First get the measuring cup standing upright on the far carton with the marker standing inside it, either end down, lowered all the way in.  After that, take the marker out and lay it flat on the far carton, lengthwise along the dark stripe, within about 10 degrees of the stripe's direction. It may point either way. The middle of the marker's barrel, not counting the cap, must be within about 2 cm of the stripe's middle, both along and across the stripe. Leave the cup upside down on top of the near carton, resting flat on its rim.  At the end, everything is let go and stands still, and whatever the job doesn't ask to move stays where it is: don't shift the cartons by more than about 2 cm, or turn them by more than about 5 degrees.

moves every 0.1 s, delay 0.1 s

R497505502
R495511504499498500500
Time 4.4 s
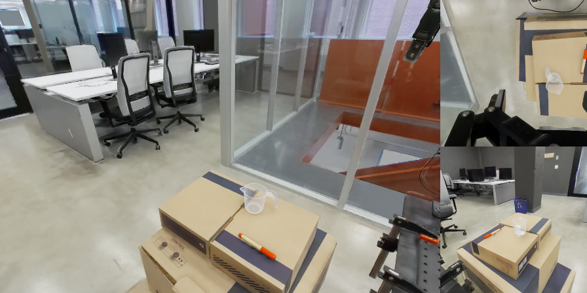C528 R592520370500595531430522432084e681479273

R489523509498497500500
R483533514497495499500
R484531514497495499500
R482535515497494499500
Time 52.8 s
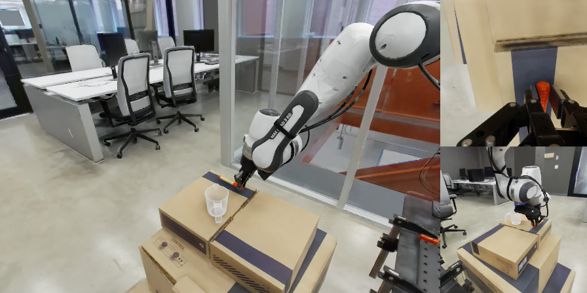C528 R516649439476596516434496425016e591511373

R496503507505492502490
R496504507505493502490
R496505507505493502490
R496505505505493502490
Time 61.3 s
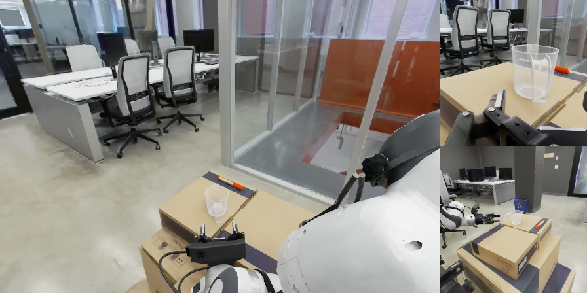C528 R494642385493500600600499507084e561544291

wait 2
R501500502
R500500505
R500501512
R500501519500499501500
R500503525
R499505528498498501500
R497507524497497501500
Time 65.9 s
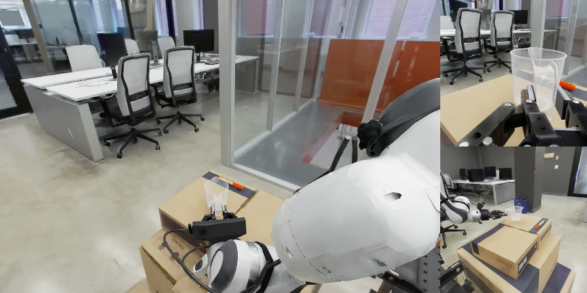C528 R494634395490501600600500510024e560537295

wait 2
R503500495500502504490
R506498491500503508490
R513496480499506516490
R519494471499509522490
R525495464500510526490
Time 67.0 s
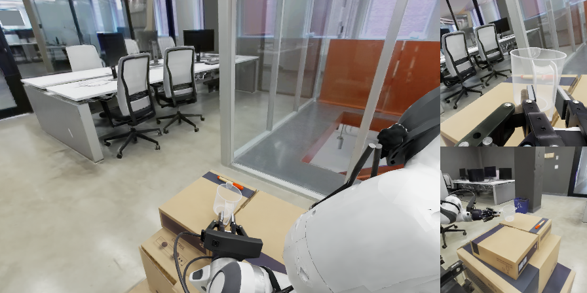C528 R502631381503498600595530498024e562535288

R528503468503511529490
R525503471504510529490
R522503473505510529490
R516503480506510529490
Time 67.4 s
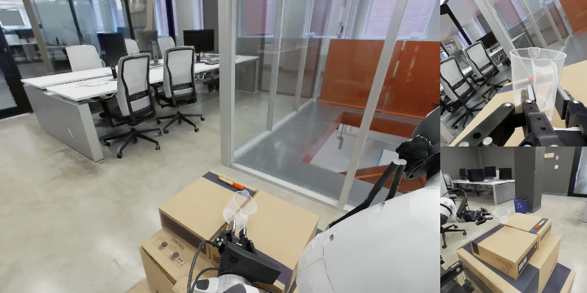C528 R510631372513497599584554491024e564535283

R510504485506510529490
R505505492508507536490
R501507497510503543490
R499508500514500553490e501516497
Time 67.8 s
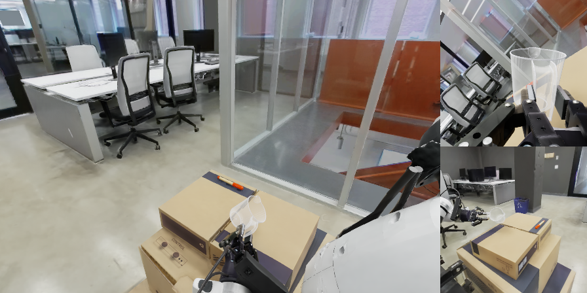C528 R514630367523497597563577488024e565535281

R498507502516499560490e502517494
R497508501518498564490
R497507501518498566490
R495508500518496567490
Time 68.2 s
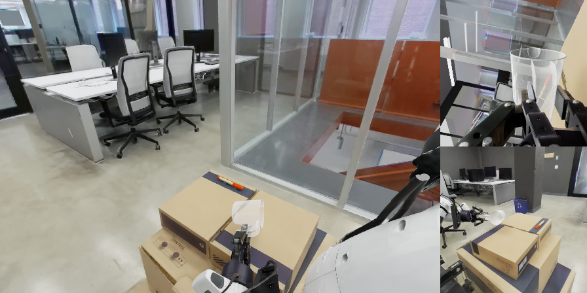C528 R515630367525496597511599501024e565536280

R493509500518495567490
R493510501518495568490
R494510502518495568490e506519490
R494509503516495563490e504517493
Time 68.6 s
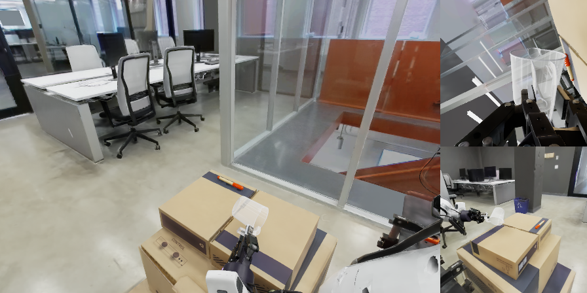C528 R515630366525495597448583518023e567539276

R494510503515496558490
R494513503511496548490
R493516503510497540490
R492525502508496534490
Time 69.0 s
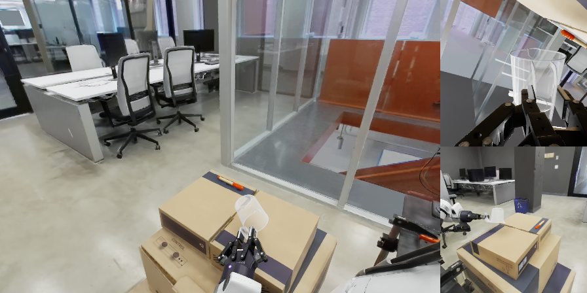C528 R515631366526495596412541526023e568541274

R492533502508496531490e500533507
R491530502506497523490e498528510
R492531503504497517490
R493530503503499513490
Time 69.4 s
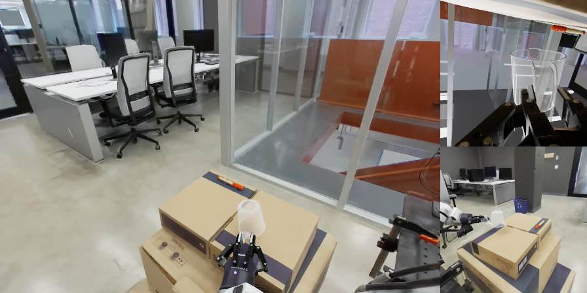C528 R515636366524494597404515525023e569546274

R494528503502499512490
R495527503502500510490
R496522502501501508490e495518517
R496520502501501506490e494515518
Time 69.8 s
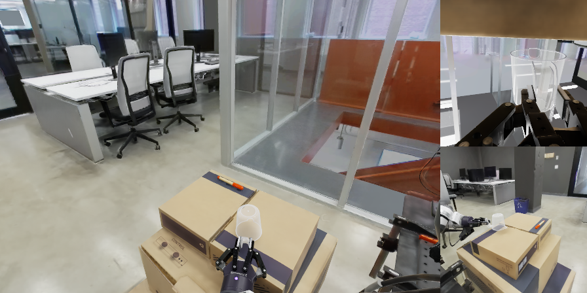C528 R514641366523494597403506523023e569551275

R496519502500501505490
R494518503501500504490
R494516504501499503490
R494515503
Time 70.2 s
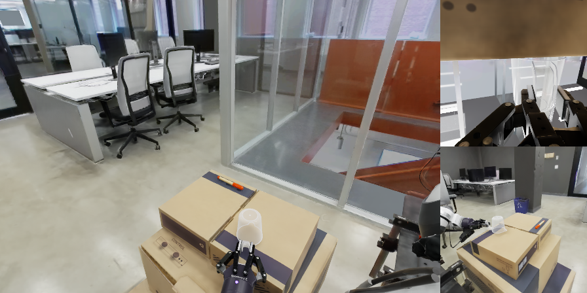C528 R515645366525496597403503525023e568552277

R494514503
R494512503e496512514
R494510503e496510514
R494509503
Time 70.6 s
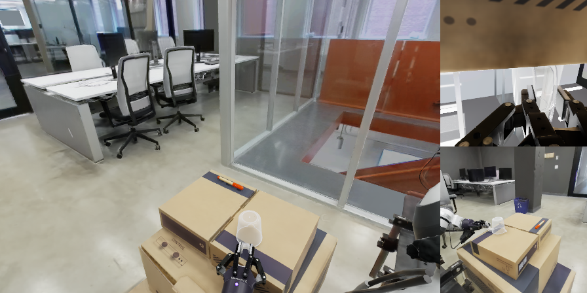C528 R515646366525495597403503525023e568554278

R494508504
R495507503
R496506503
R498505502
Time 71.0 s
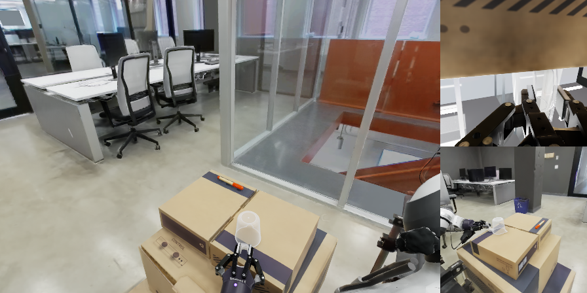C528 R514647367525496597403502525023e567554280

R499504501
R499502500
hold
hold
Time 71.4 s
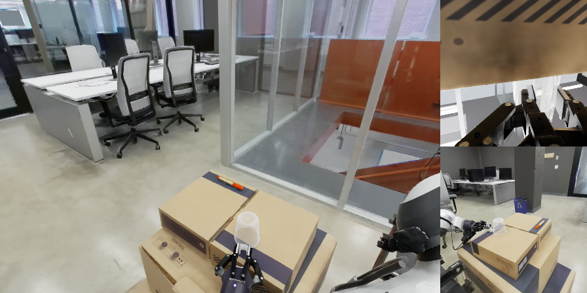C528 R513649367524495597403501524023e567556282

hold
hold
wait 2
R501499500500500499527
R501499500500500499527
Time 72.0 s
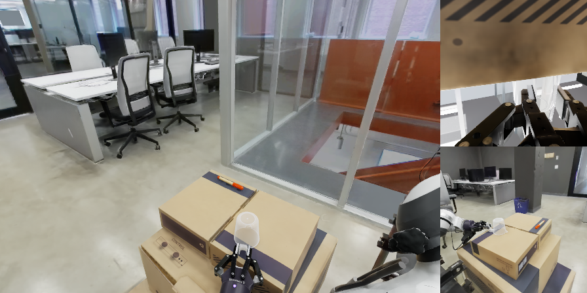C528 R513649367524495597403501524023e567556282

R501499500500500499527
R501499500500500499519
R501499500500500499510
hold
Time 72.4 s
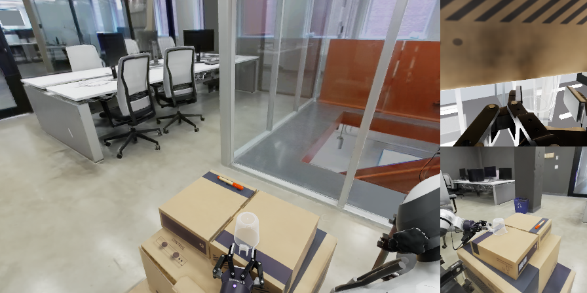C528 R513649367524495597403501524050e567556282

hold
hold
hold
hold
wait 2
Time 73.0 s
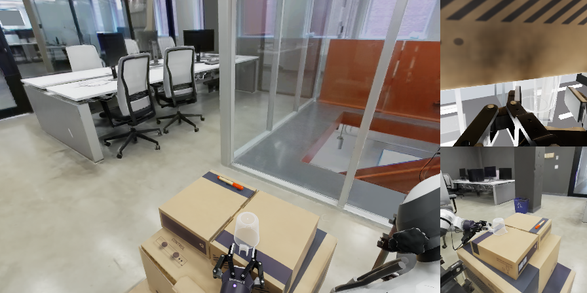C528 R513649367524495597403501524051e567556282

hold
R499497497500500500515
R498496494500500500515
R497490488500500500513
R495484483
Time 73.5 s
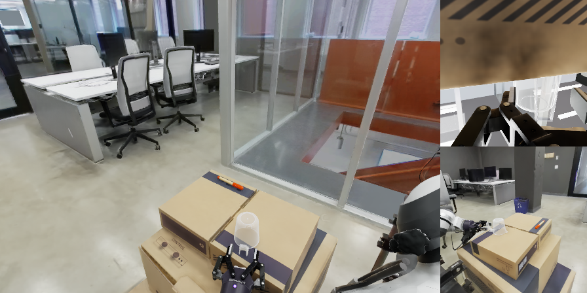C528 R513649367524495597403502524064e567556281

R494473477
R494465474
R496460475
R498458477
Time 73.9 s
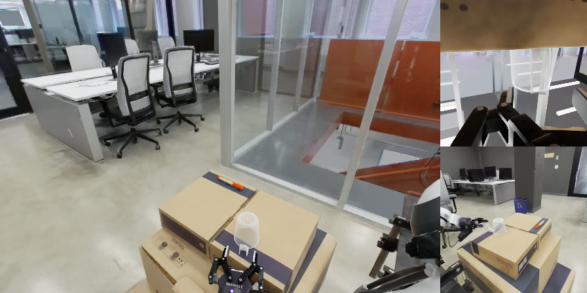C528 R511642360523493597403502523066e568552278

R500465484
R502472490
R503482496
R504490500
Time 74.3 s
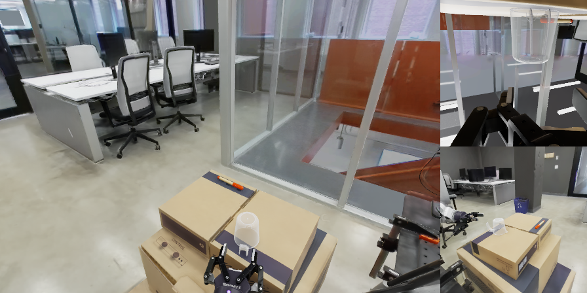C528 R509633355524494597403501524066e568544274

R503494501
R502496501
R501497501
R500497500
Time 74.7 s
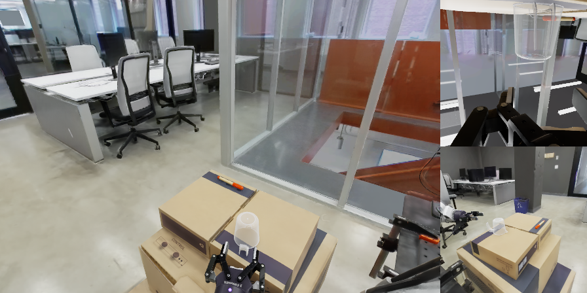C528 R510632355524494597403502524066e568543274

R500497500
R499498500
hold
hold
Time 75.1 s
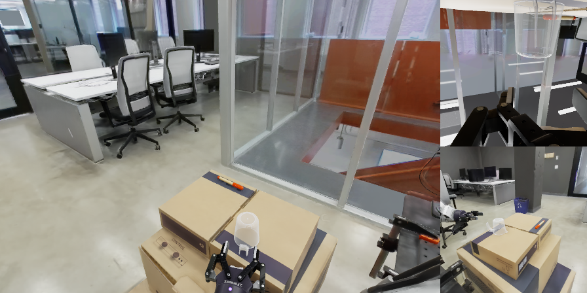C528 R510631355524494597403502524066e568542274

hold
hold
hold
hold
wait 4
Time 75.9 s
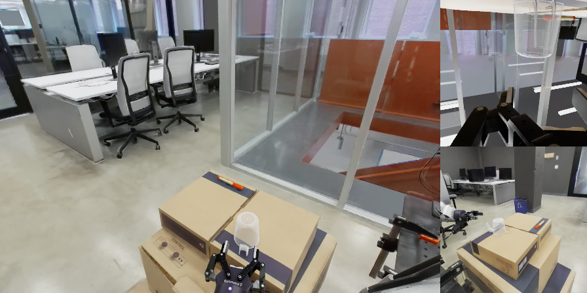C528 R510631355524495597403502524066e568541274

hold
hold
hold
hold
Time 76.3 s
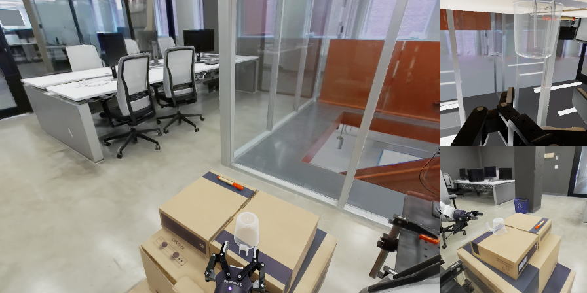C528 R510631355524495597403502524066e568541274

hold
hold
hold
hold
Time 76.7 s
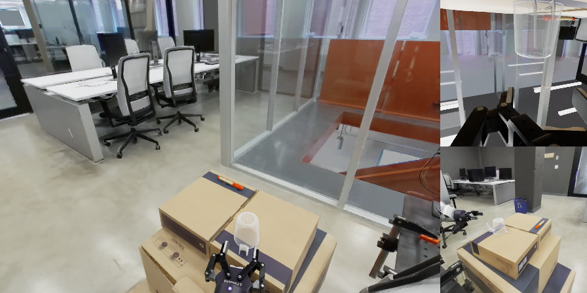C528 R510631355524495597403502524066e568541274

hold
hold
hold
hold
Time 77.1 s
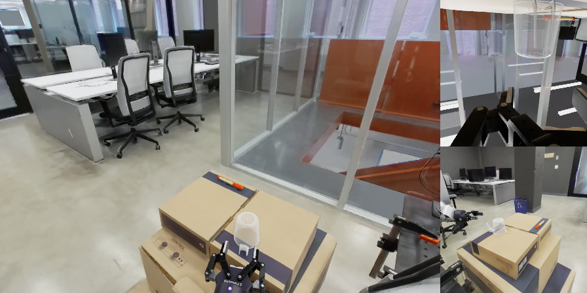C528 R510631355524495597403502524066e568541274

done
